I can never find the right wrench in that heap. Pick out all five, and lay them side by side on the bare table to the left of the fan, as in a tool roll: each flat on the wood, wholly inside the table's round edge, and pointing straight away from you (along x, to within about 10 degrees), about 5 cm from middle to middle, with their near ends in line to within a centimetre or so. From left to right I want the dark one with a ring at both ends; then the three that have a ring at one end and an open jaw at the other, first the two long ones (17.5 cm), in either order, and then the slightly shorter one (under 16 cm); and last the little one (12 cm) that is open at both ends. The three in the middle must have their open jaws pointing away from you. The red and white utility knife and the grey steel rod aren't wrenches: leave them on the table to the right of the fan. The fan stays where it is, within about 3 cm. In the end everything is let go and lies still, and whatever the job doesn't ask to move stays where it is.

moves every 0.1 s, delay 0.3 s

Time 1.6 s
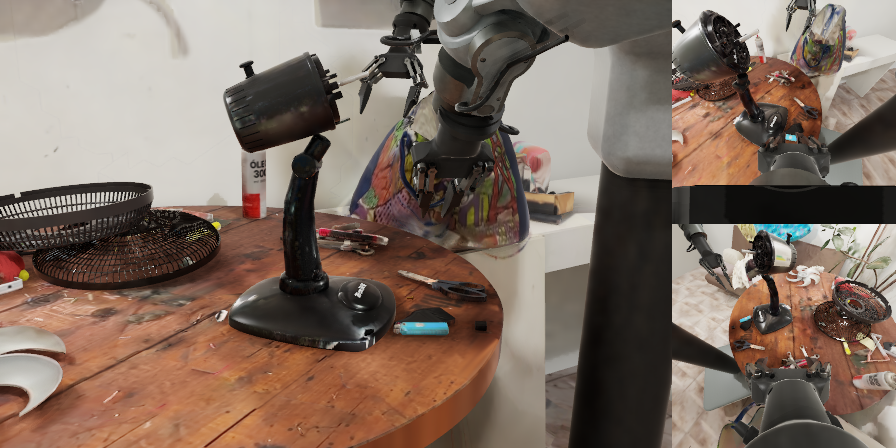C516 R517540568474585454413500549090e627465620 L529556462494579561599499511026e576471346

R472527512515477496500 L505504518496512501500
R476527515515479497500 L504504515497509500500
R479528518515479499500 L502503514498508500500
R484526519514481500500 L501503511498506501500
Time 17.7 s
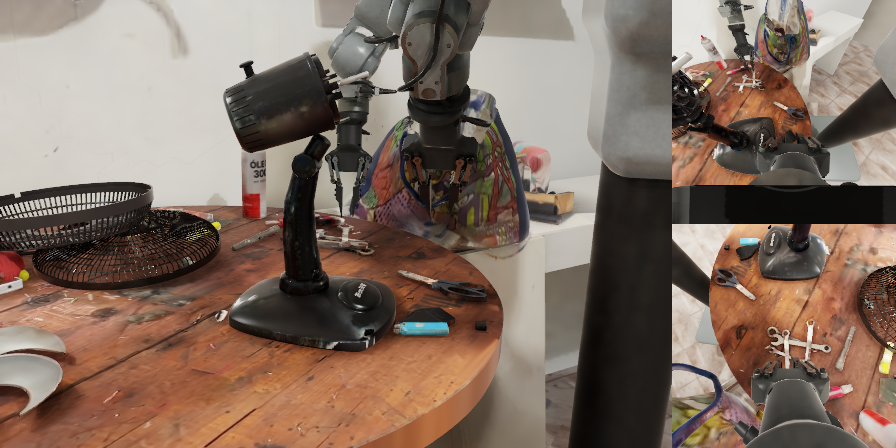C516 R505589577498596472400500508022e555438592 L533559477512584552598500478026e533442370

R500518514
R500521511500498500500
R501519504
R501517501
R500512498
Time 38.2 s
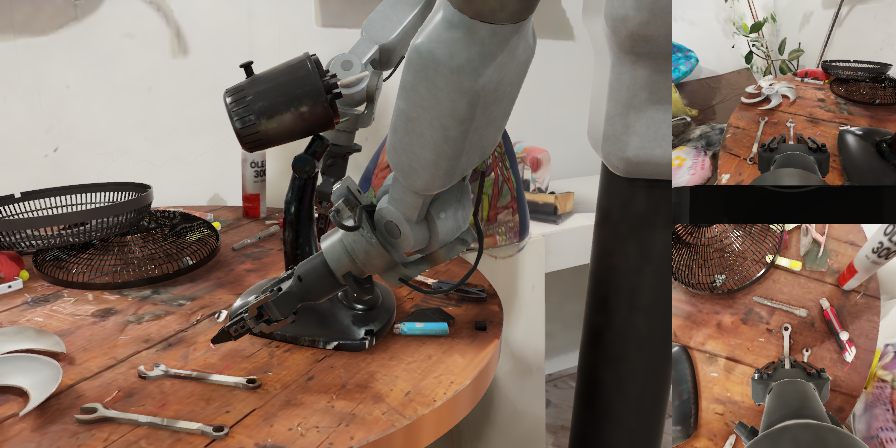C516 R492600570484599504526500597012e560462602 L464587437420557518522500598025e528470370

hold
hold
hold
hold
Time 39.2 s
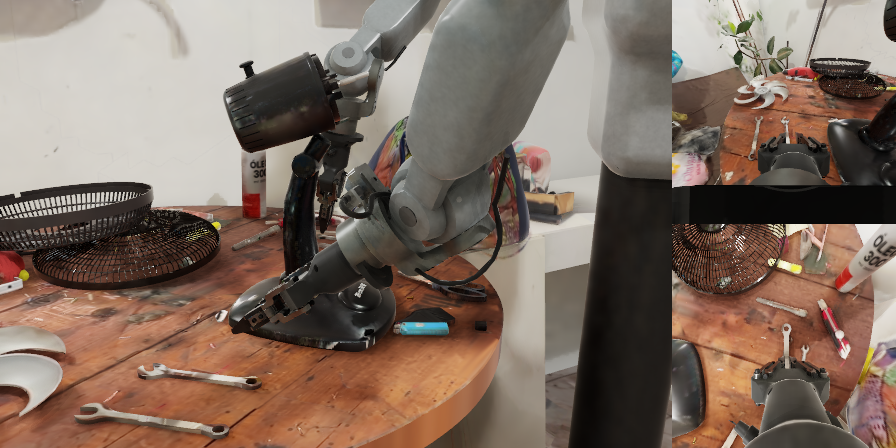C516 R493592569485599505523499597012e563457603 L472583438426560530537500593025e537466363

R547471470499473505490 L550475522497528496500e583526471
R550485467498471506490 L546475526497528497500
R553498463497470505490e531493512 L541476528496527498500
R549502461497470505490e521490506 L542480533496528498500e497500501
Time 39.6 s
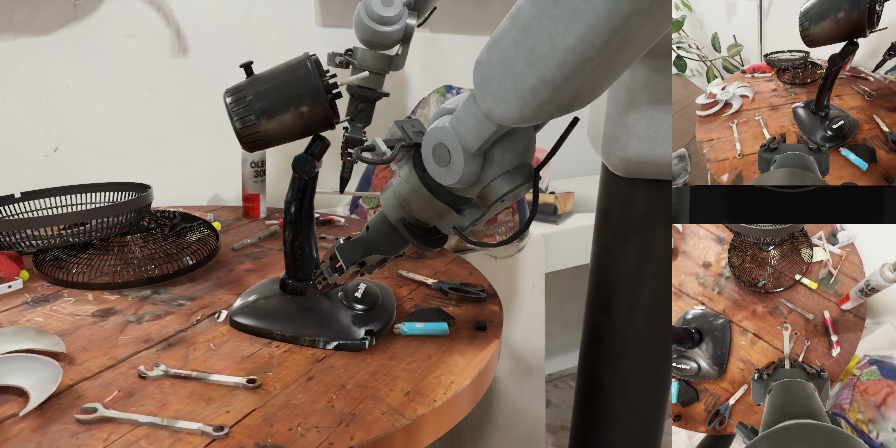C516 R503572561478598500496499600012e576447610 L496574444449568553572500569025e562462348

R543504459497469504490 L542484538495529498500e462480508
R539506455496470504490 L540488540494529499500
R533507453495470504490e486492493 L538492539493528499500
R532509449495470503490e473490487 L535495539494525499500
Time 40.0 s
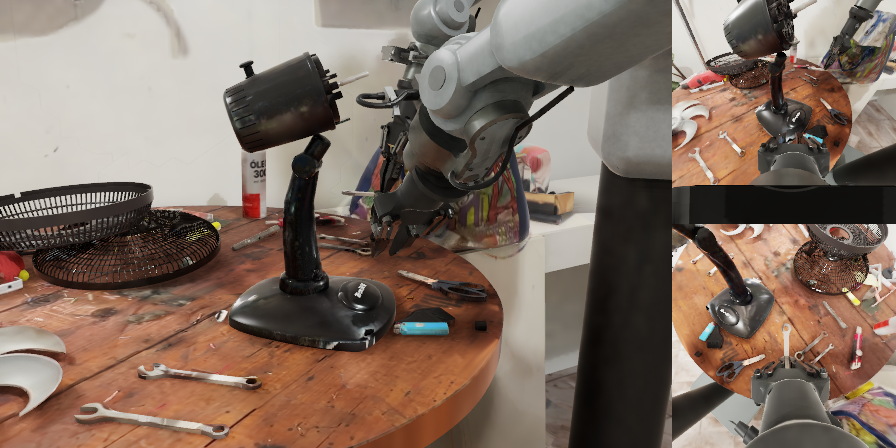C516 R521571545472595485452499588012e586444614 L514566456478573564594499533025e571466346

R525509454496471503490 L527498536495521500500
R522510454495473502490 L522499532496518500500
R516510462496478502490 L516500525497514500500
R512508465496481501490 L511501520498510500500
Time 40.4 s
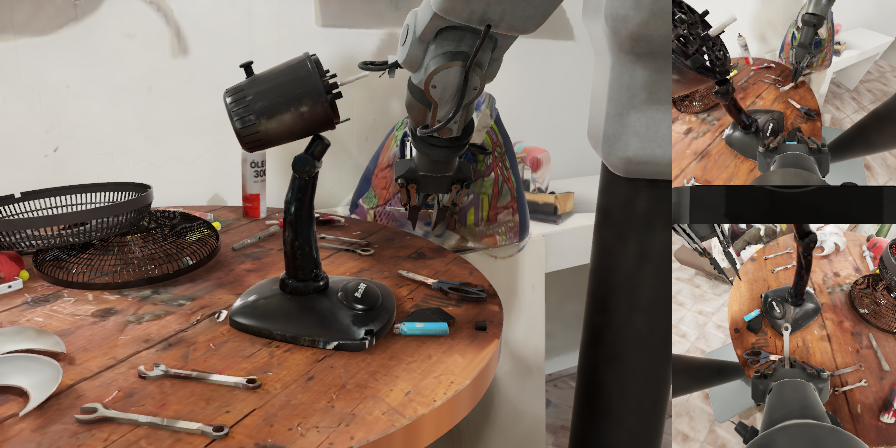C516 R533573524476591467419500558012e581443612 L529563472502579561600500496025e544451359

R508506472497485501490 L505501510499505500500e487502512
R505504478498488501490 L500501503
R503502488499493500490
R500501496
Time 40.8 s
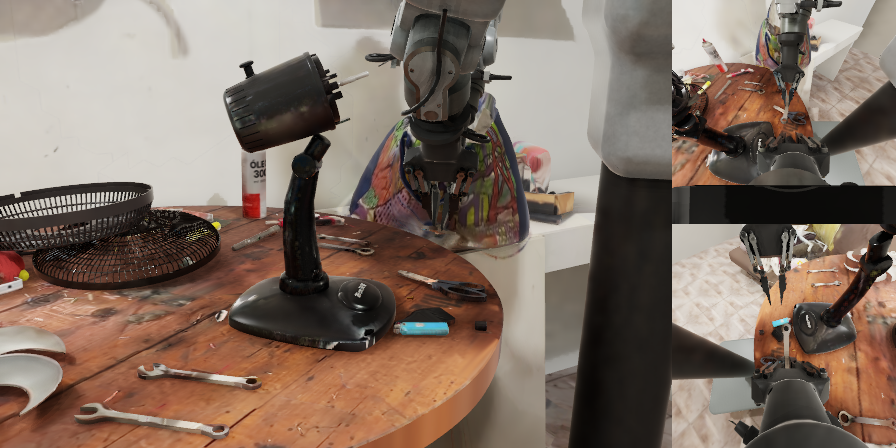C516 R539576508485588455405500531012e570444606 L535563482513582556598499478025e529446372

hold
hold
hold
L502506512501500500500
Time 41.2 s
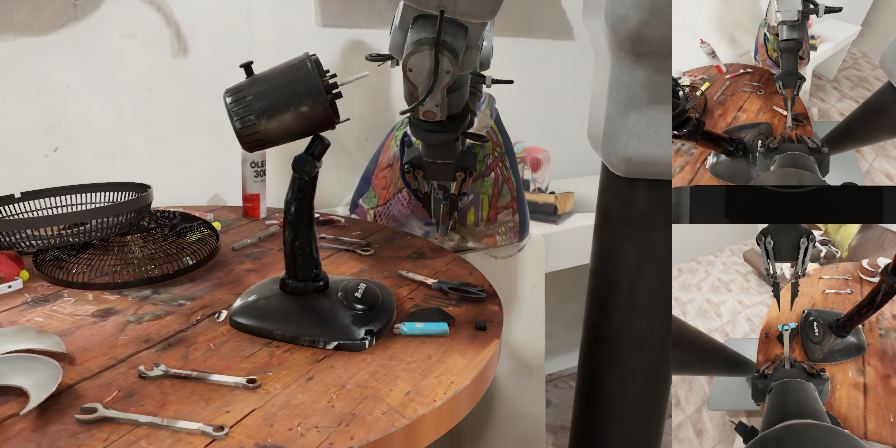C516 R539577504489587452403500523012e565444603 L535563482513582556598499478025e528447373

L505511523503500500500
L507516528504501499500
L506519529503500498500
L504519525502500499500
L504517519
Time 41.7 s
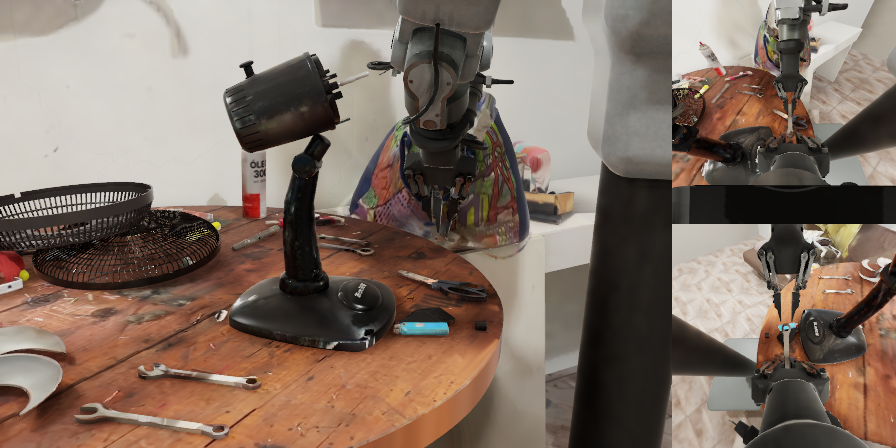C516 R539576504489587452403500523012e565445603 L536566488513580559597500478025e523450377

L503514512
L502511509
L500506505501500500475e498509502
L500502502501500500475e501505498
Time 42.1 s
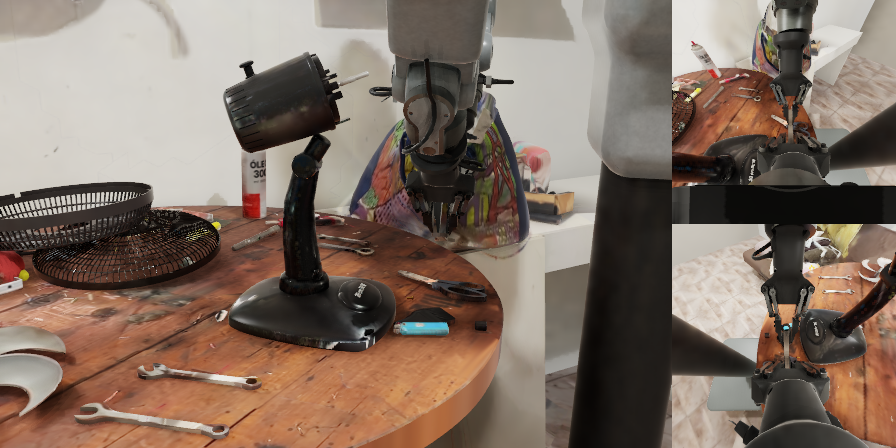C516 R539576504489587452403500523012e565445603 L538573497514578560597500477025e516457387

L499500500500499500485
L499500500500499500486
L500500500500500500486
L500500500500500500486
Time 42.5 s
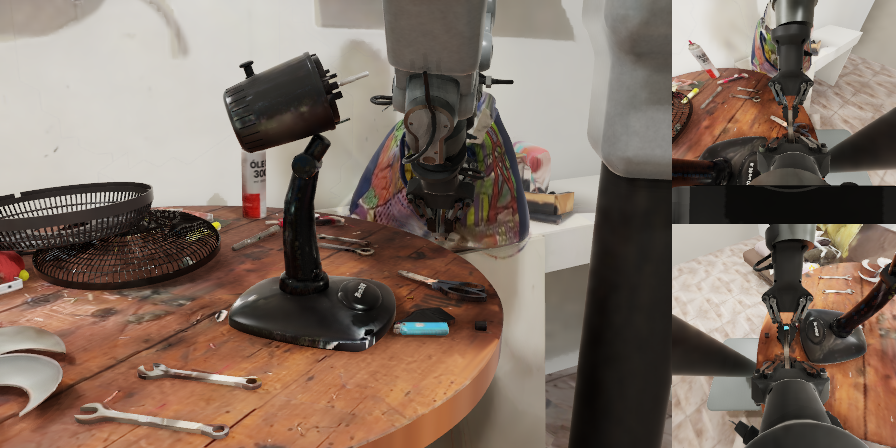C516 R539576504489587452403500523012e565445603 L538575499514578561597500477014e515460388

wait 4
R501500500500500500515
R501500500500500500515
R500500500500500500512
hold
hold
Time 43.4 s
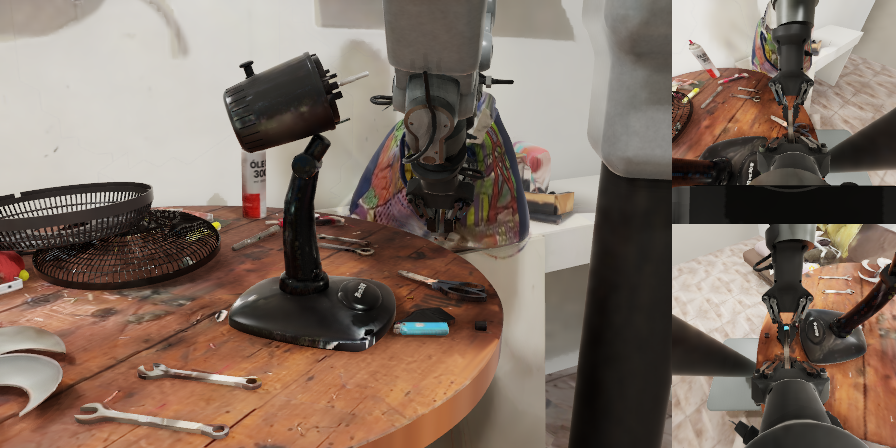C516 R540576504489587452403500523018e565445603 L538575499514578561597500477014e515460388

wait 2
R499489511500498500500
R498477521501496500500
R481477539505488500500 L495499486501494499490
R469481552508479500500 L490497473502489499490
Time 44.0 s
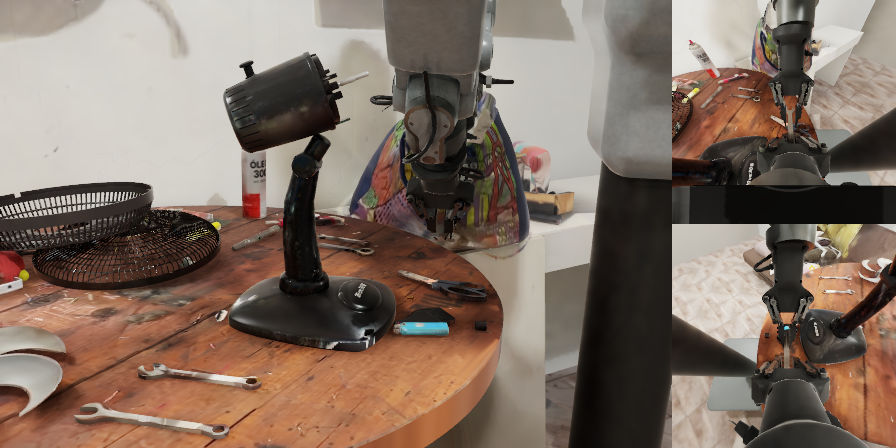C516 R540576504490587452402500522025e566443603 L538575499514578561597500477014e515460387

R452493560511475503500 L485496457503483500490
R449504558512473503500e479489480 L481494450504479500490
R451513555513471504500e471501478 L479495445504476499490
R452516550511470504500 L476494447504476500490
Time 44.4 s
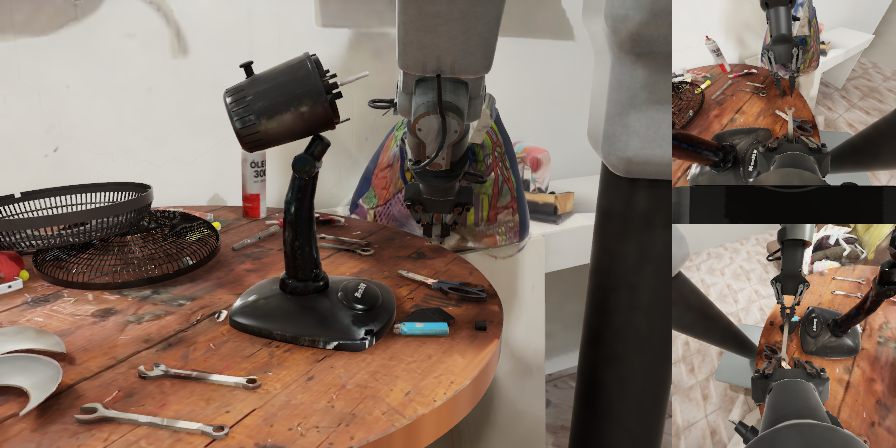C516 R534568520502590457400501498025e571433602 L534575491507577564599500489014e522460378

R457521548509469504500 L473496447504475501490
R457524548508469505500 L470496448505475501490e586519463
R465527544507472503500 L467498451505475501490
R469528540505474503500 L460500450504474502490
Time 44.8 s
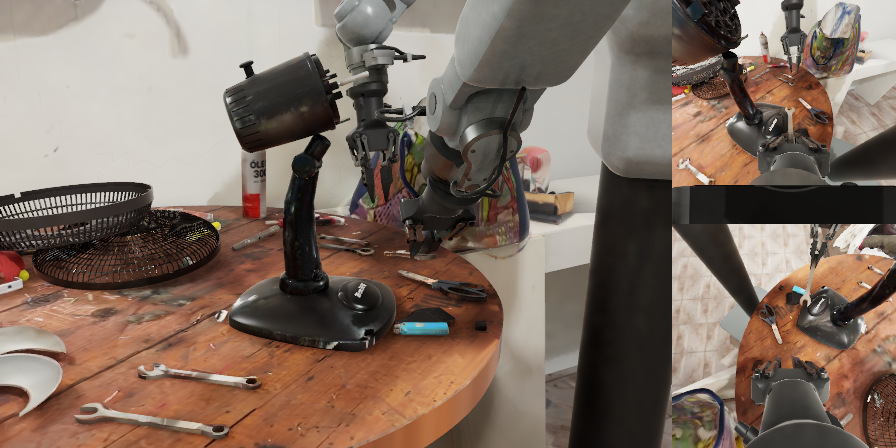C516 R515573542512596475411499454025e560432594 L524573468484573566597500524014e549461355

R475527532503477502500e485532497 L455501454504473503490
R481525527502481501500e489532500 L452503456504473504490
R486521516500486500500 L450508464503476504490
R490517513500489500500 L446512469502476503490
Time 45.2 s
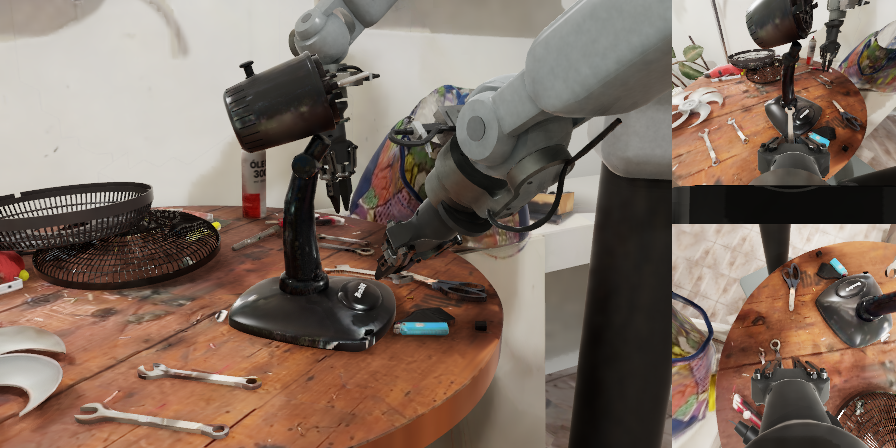C516 R501582559514598489439500421025e551440588 L509573448458568560581499558014e576467345

R494509505500494500500 L445516475501478504490
R498504501 L446520478501480504490
L453529482500483503490
L454531484500484503490
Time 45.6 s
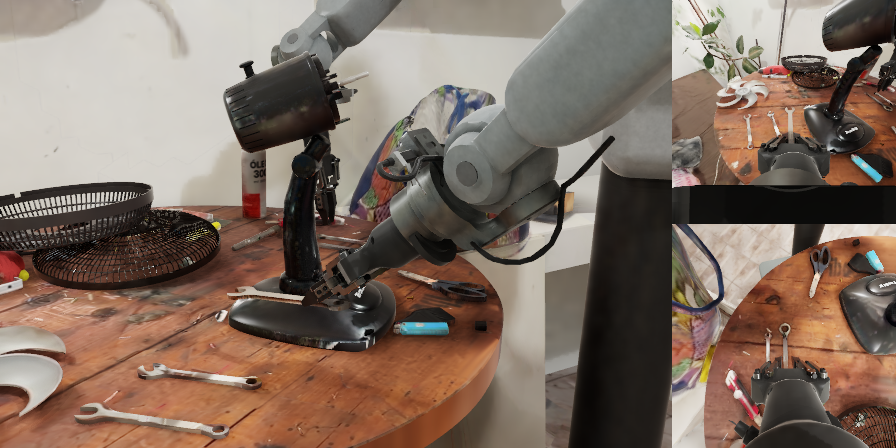C516 R496590567516598492456500410025e547449587 L487575434434562543553498585014e565465348

L465534489500488502490
L471534492499491502490
Re503503504 L482532495499495501490
Re503503505 L487527497500498501490
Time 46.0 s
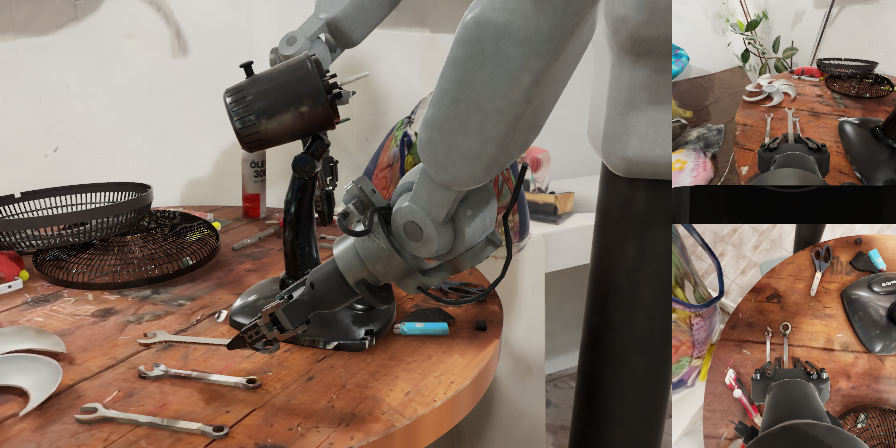C516 R496590567516598493456500410025e547450587 L467586427423558525530498596014e538466361

L493521497
L495515499
L497508501
L499503500
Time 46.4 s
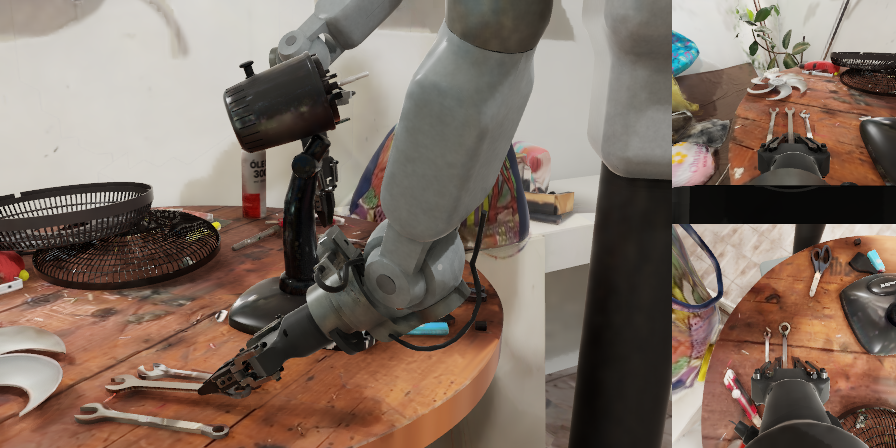C516 R496590566516598492456500410025e547451587 L460599426420557519523499597014e529474370

L501502500
L502502500
L501502500
L501502500
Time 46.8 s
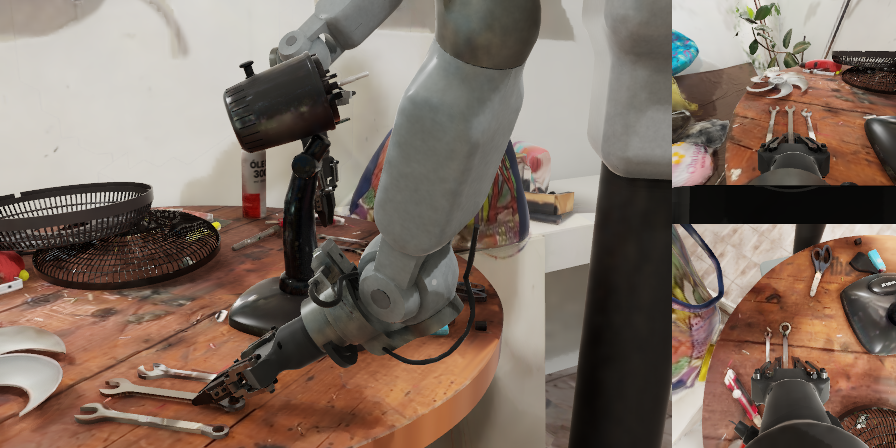C516 R496590567516598493456500410025e547451588 L459601426420557519523499597014e528477372

L502502500
L502502500
R501510500500501500500 L502502500500500500514
R503520501500502500500 L502502500500500500513
R506524499 L503491500499500499510
R505522498 L505481501
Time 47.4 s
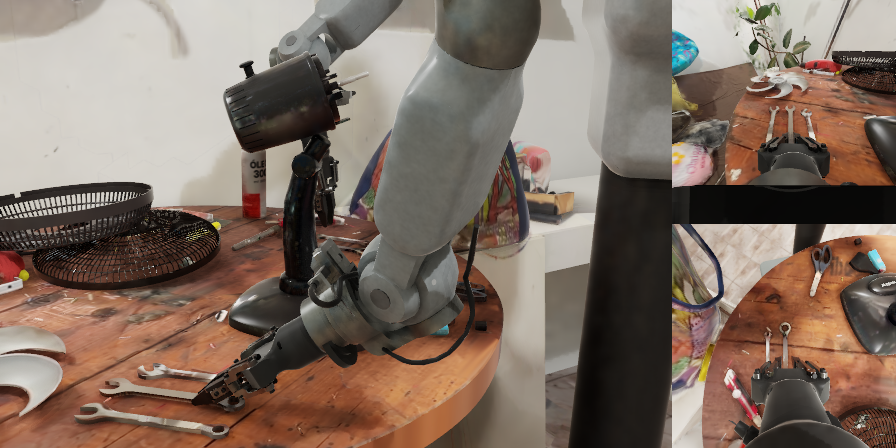C516 R496591567516598493456500410025e547452588 L459601426420557519522499597014e528476371

R503516498 L507472501
R502511497500501500500 L510470500
R500505497500501500475 L512475499
R500502497500500500474 L512479500
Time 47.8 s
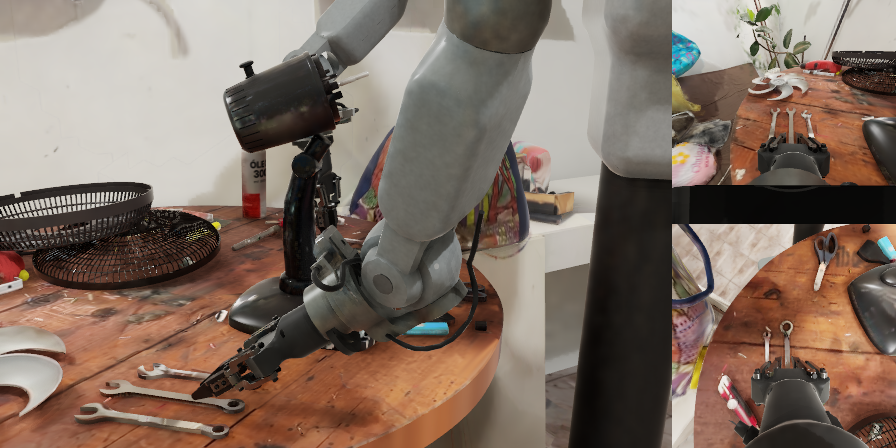C516 R497599567516598492455500411025e546457587 L460596425420558518522500597024e530473369

R500500499500499500485 L507489501
R500500499500500500489 L502496502
R500500498500500500489 L500498502
R500500498499500500489 L499498502
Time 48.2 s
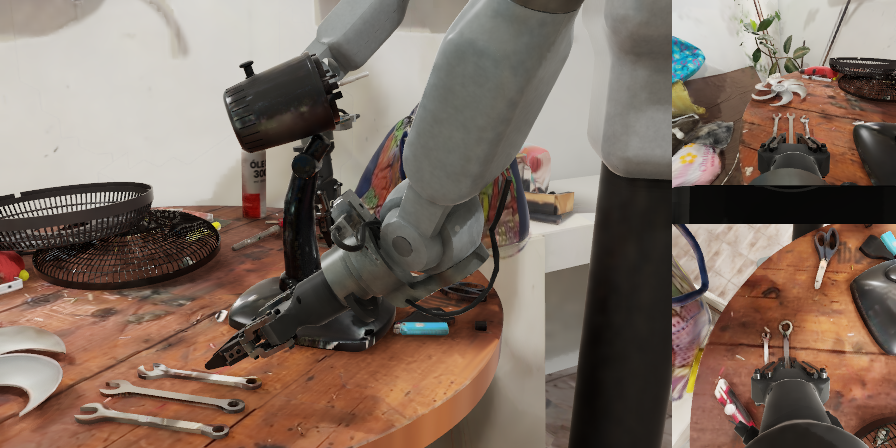C516 R497601567516598493454501411012e546458587 L465588424420558518522500597024e536468363

L499498501
hold
hold
hold
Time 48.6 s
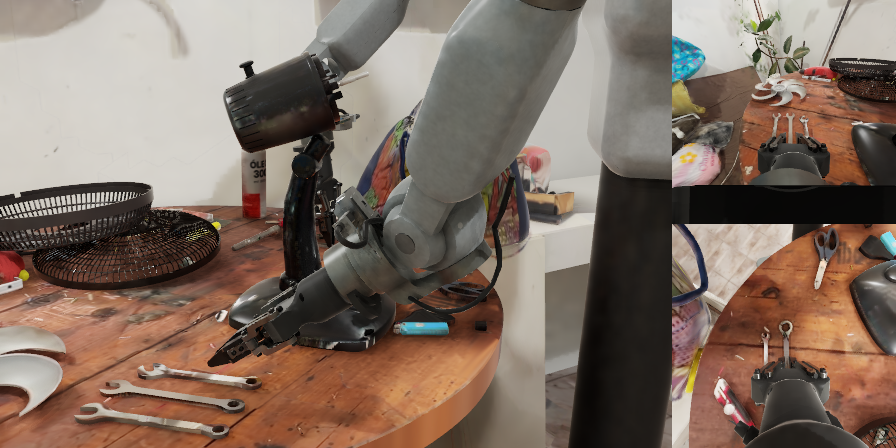C516 R497601566516598492454500411012e546458587 L465587424420558518522500598024e537467362

hold
R501484500 L513493505500507499500
R501469499 L526486509500514498500
R503449497500504500490 L541481513499519496500
R509438494500507500490 L548475519498525495500
R520440486499514499490e532460522 L551473524498527495500
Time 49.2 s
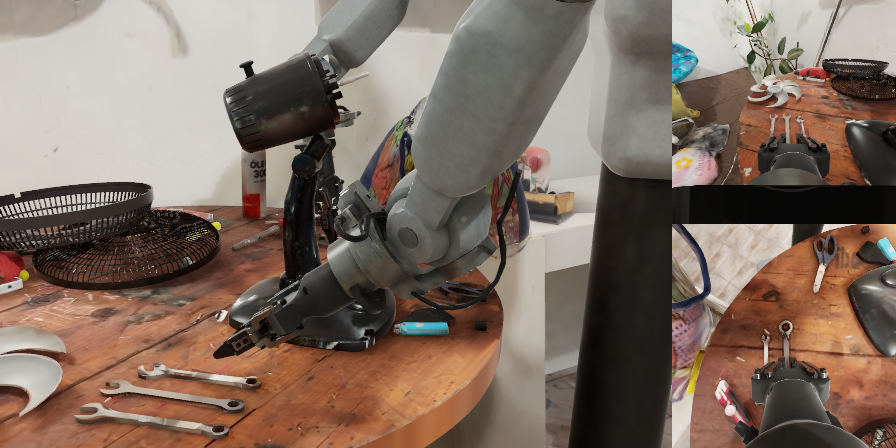C516 R498598566516598492454500411012e547455588 L468585426422558525530500595024e542466359

R532447478498520497490e537467526 L549472527498527495500
R545468467495526496490 L547473532497527496500
R550484462494530497490 L543472534497527498500
R553497457493530495490 L544476539496529497500
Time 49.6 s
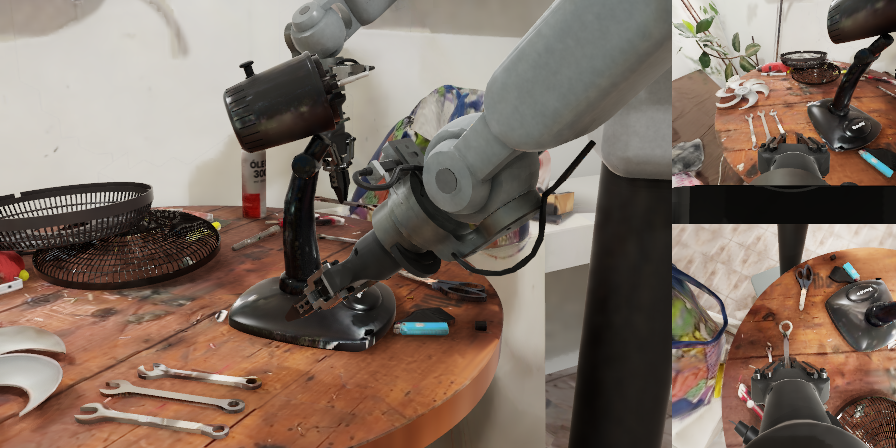C516 R505576561517598489440501420012e556441594 L490577434443566548565500576024e568465347

R549502453492530495490 L544481541495529497500
R541506448491530496490e527518523 L542484545494530498500
R537507443491530497490e524526523 L543488547494530498500
R530507441490528498490 L537491545494527500500
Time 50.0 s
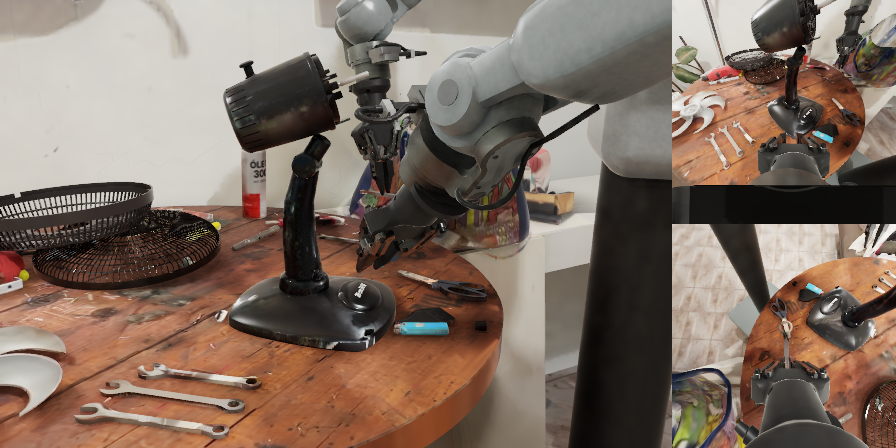C516 R523571544514595473411500454012e570437603 L510567448471572563590499543024e580470345

R527506442490525498490 L532494543495524500500
R520507451492520499490 L527497538495521500500
R517506457493516499490 L521499533496517500500
R513505467495513499490 L515500526497513500500
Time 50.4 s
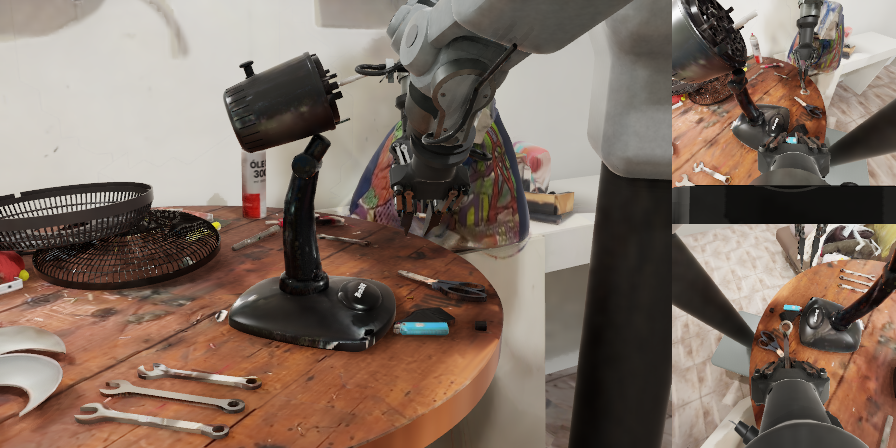C516 R534574522500591459400499497012e577446611 L525563466498578563600500504024e557460351

R511504473496509499490 L511501520497510501500
R507502484498504499490 L504501510498505501500
R505501493 L501501503
hold
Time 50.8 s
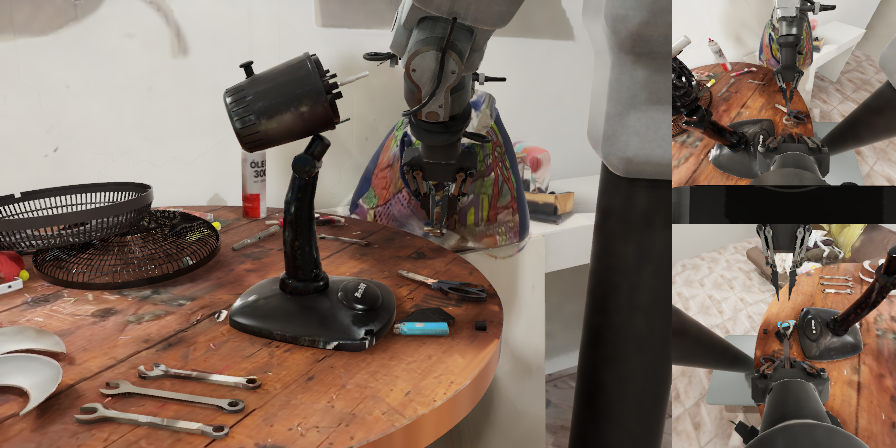C516 R538576507489587452402499521012e576455612 L534562479512581557598499480024e535452364

hold
hold
L501507513502499499500
L504513525503499499500
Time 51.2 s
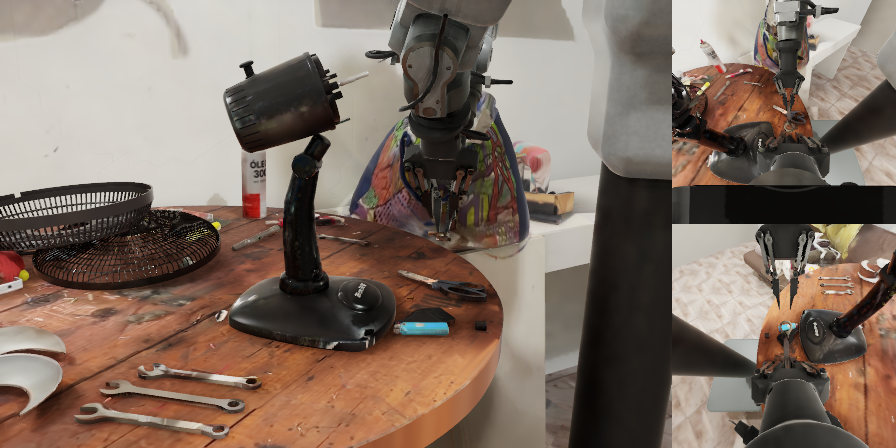C516 R539576504489587451403500523012e575458612 L535562481513582556597500477024e531452368

L507519530504500499500
L507521532504501499500
L506521526
L504519521502500499500
L503515514
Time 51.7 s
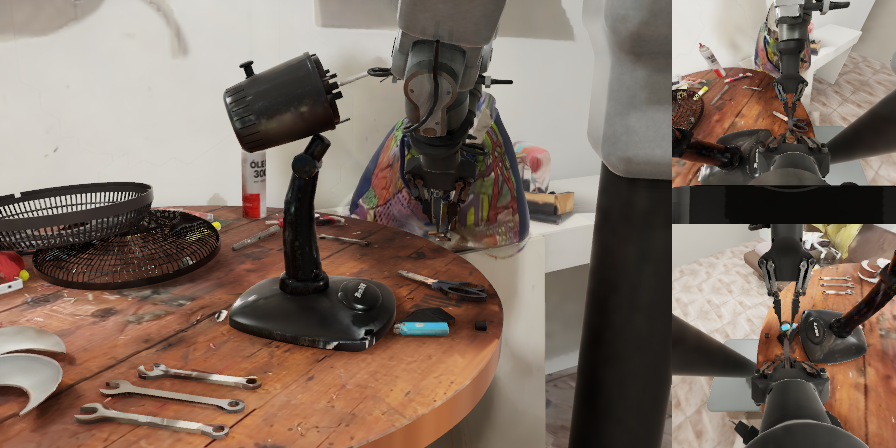C516 R539576504489587451403500523012e575458612 L536568491514579560598500478024e524456376

L501513508
L500506505500500500475
L499502502500500500475
L499500501500500500486
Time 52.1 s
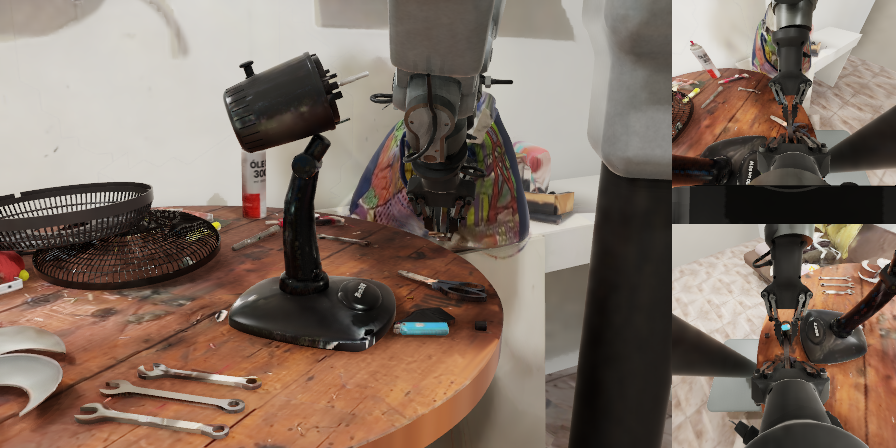C516 R539576504489587451403500523012e575458612 L538575499515577562597499478024e517462384

L500500501500500500486
L500500500500500500486
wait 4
R500500500500500500515
R500500500500500500515
R500500500500500500512
hold
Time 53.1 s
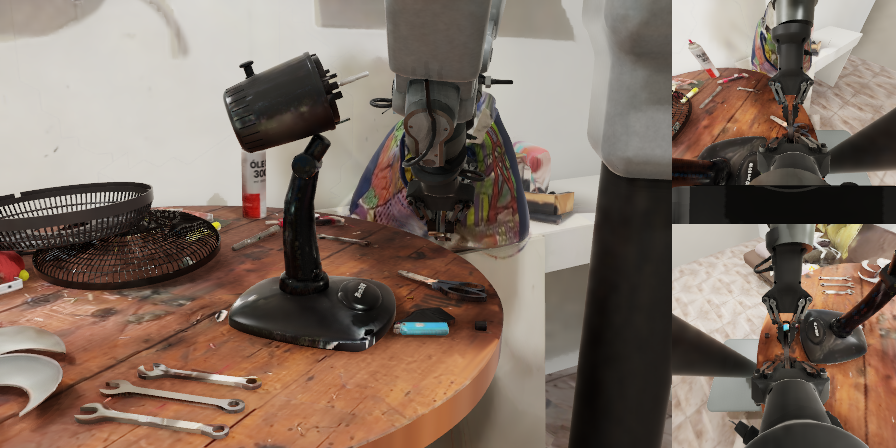C516 R539576504489587452403500523012e575458612 L538576499515578561597499477014e516463386

hold
hold
hold
R499490510500499500500
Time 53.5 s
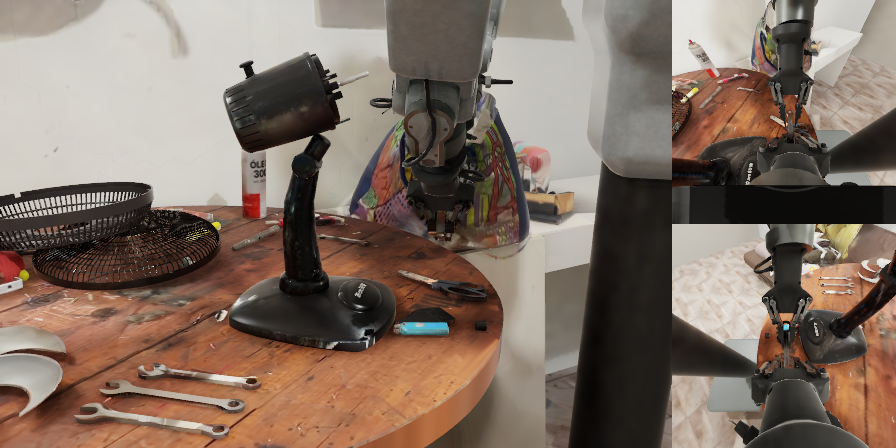C516 R539576504489587451403500523025e576457612 L538576499515578561597499477014e516463385

R499479519501497500500
R487478537504491501500 L494498486501494500490
R478481550506485501500 L489497472502489500490
R465491560509481502500 L485496455502483500490
R462499561510478502500e484474487 L481494447503480500490
R460507559511476502495 L478495442504478499490
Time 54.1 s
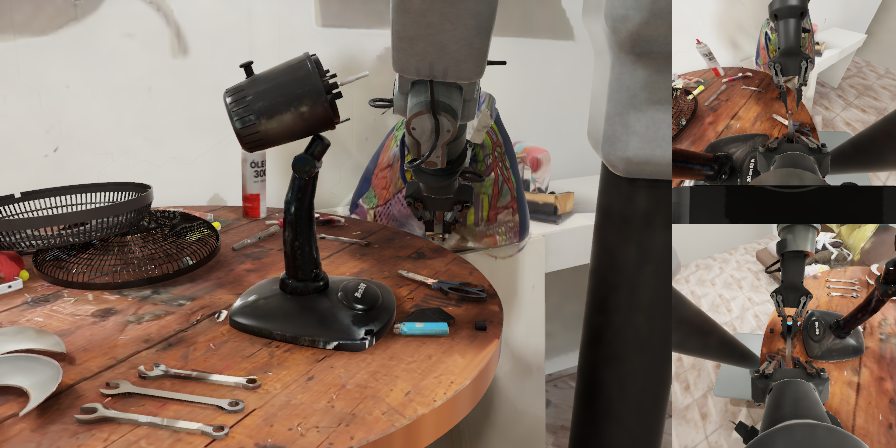C516 R539569513497588453401502510025e581451613 L536575496511577563599500483014e521463380

R460511558512475503495 L476495443504478499490
R462515556511475504500 L474496443503477500490
R465518554509474503500 L471496445504477501490
R467523554508474503500 L468498445504477501490
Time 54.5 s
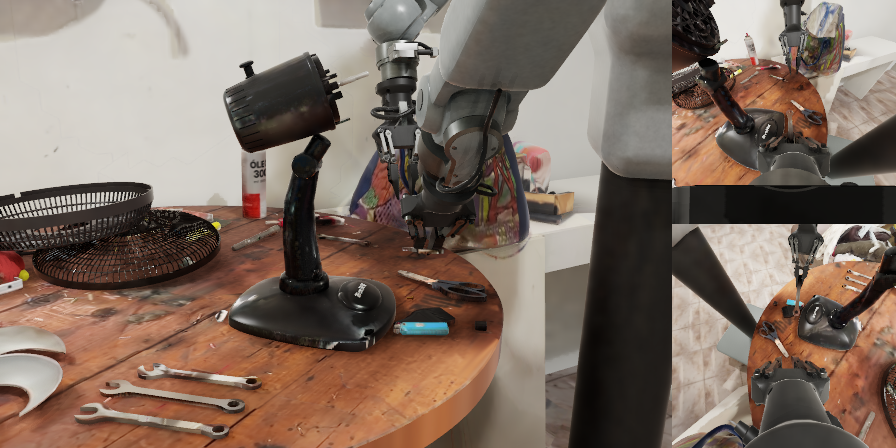C516 R526569536509593465403500475023e576442609 L527574473492574567599500513014e545463357

R467525553507473504500e478517489 L464499445503477502490
R473526547505475503500e482521492 L460500447503477503490
R476526540503478502500 L458501448503477503490
R481524532502481502500 L454504449503478503490
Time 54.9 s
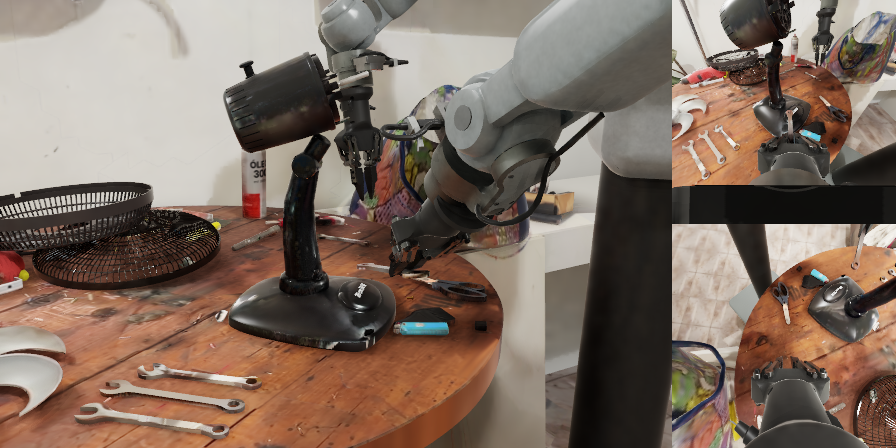C516 R512576558514597481422499438021e565442602 L515573450469570564590499544014e577467345

R484522527502484501500 L452505453503478503490
R489518520501487500500 L449509456501479503490
R491516515500490500500 L448511461501481503490
R496509507500495500500 L446514464501481503490
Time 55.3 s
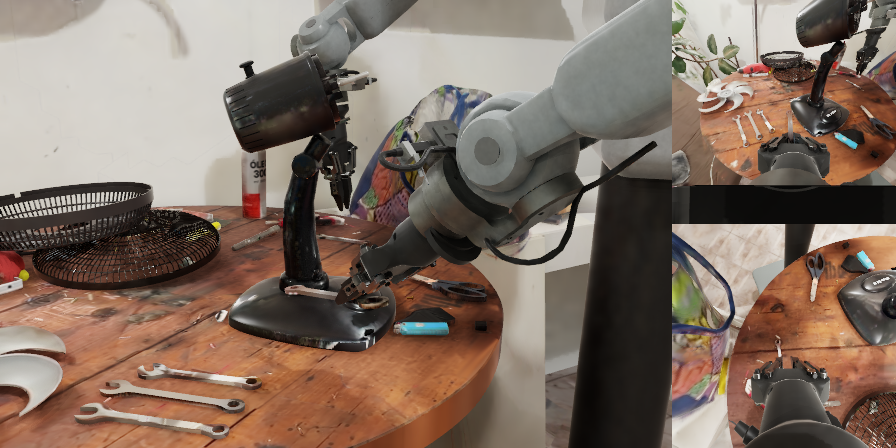C516 R503585574515598490446500416021e559450599 L497573430447565554570499571014e588470344

R500504503 L447519464501481503490
R501502501 L451525467499484503490
R501502502 L456532468498486502490
R502502502 L465535476499489501490
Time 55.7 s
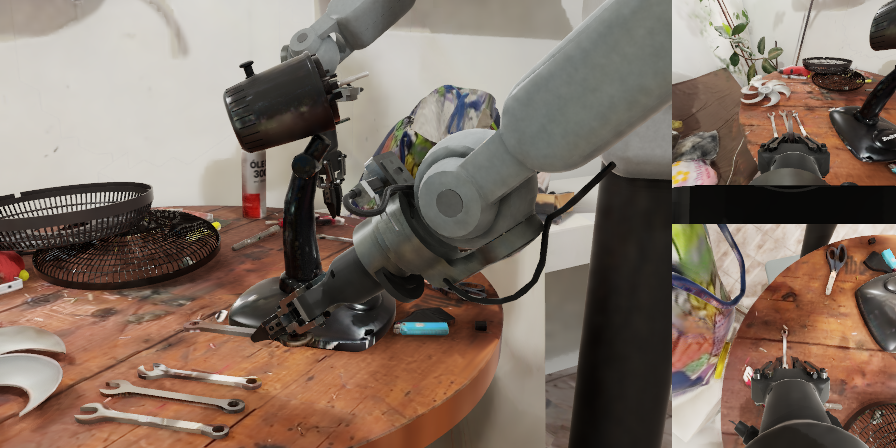C516 R500590578516598492456500410021e555454597 L474577415429560537545498589014e571467346

L471535481499491501490
L480533488499495501490
L486529493499497501490
L492522495
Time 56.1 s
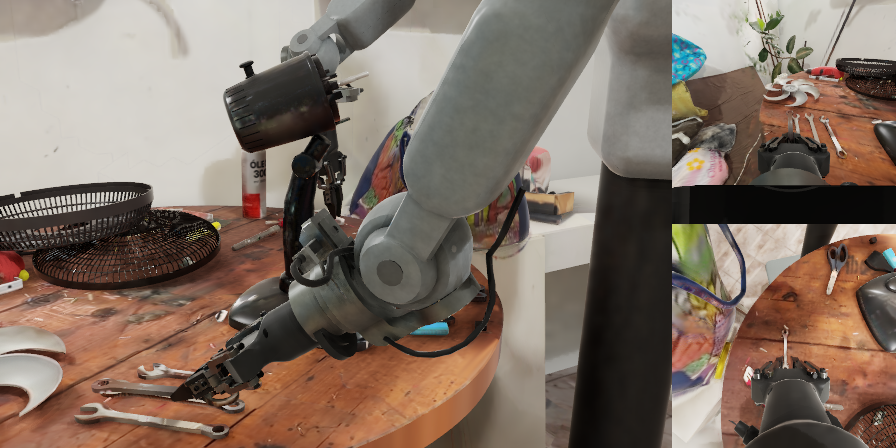C516 R500590579516598493456500410021e555454597 L457589404421558522526498596014e543464358

L495516499
L497508499
L499503500
hold
